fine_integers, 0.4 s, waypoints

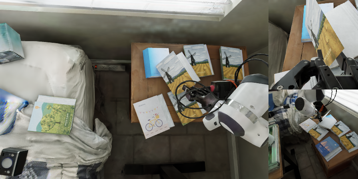R 544 18 120, 58 37 -73, 9 -91 -39, 31. Camera 427 323 876, 15 -9 -98, -5 -100 8
54352,1776,12042,-25904,533,-8533,3124

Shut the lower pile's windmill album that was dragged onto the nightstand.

56917,-1536,8370,-23871,7424,-6048,3149
